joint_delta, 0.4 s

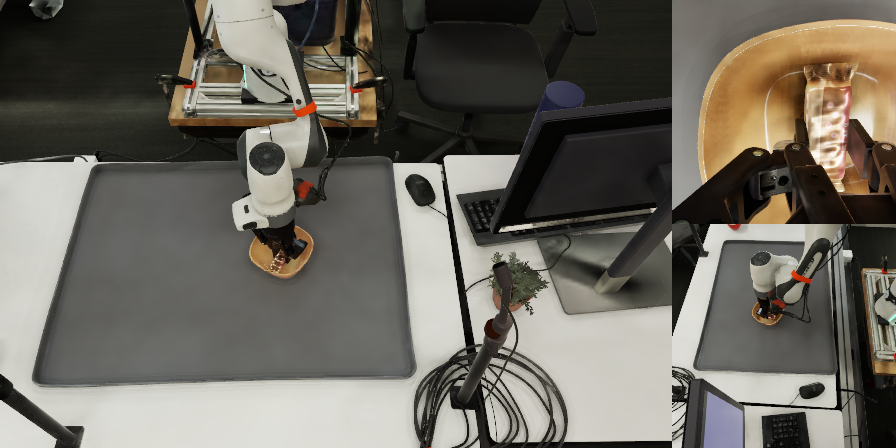R joints -2 32 8 -119 -8 151 42, 575 65 14, -1 1 -100, 48 88 1, 28. Camera 1310 198 1160, -58 0 -81, -1 100 0

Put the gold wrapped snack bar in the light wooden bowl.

R506499494492492512511472
